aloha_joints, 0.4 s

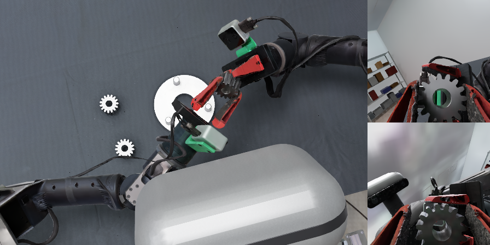R joints 5 143 -89 111 -73 -57, 342 -84 264, -26 76 60, 2 63 -78, 48. L joints 4 153 -45 143 45 -56, 327 -78 266, 54 -81 25, -65 -59 -48, 42. Camera 156 44 1018, 18 -5 -98, -26 -96 0
[0.068, 2.672, -0.782, 2.497, 0.782, -0.977, 0.43, 0.095, 2.491, -1.553, 1.931, -1.277, -0.990, 0.50]

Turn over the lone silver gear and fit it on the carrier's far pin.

[0.067, 2.651, -0.756, 2.462, 0.785, -0.961, 0.31, 0.101, 2.499, -1.614, 1.922, -1.317, -0.975, 0.68]
